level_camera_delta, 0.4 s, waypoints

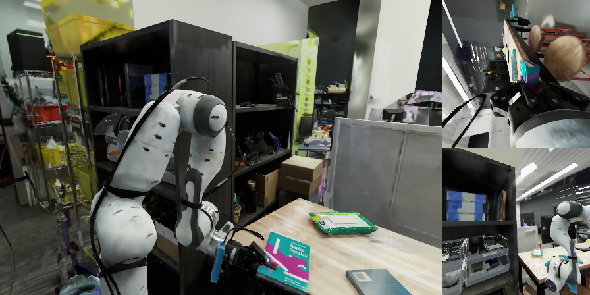R 165 566 663, 90 19 -40, -17 98 7, 25. Camera 580, 0 23 97, 100 0 0

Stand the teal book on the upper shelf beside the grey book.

R453355541480497501475
